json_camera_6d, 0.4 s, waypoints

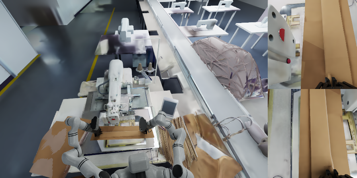R 75 371 1040, -33 55 76, -5 -82 57, 9. L -292 388 1036, 36 51 78, 5 82 -57, 9. Camera 1207, -2 -66 -75
{"right": {"position": [0.075, 0.371, 1.040], "rotation": [-0.942, -0.151, -0.299, -0.050, -0.819, 0.572], "gripper": 0.009}, "left": {"position": [-0.292, 0.388, 1.036], "rotation": [0.931, -0.247, -0.268, 0.055, 0.822, -0.566], "gripper": 0.009}}

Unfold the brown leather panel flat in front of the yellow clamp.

{"right": {"position": [0.073, 0.305, 0.965], "rotation": [-0.941, -0.138, -0.308, -0.060, -0.830, 0.554], "gripper": 0.000}, "left": {"position": [-0.294, 0.329, 0.955], "rotation": [0.935, -0.237, -0.265, 0.053, 0.830, -0.555], "gripper": 0.000}}
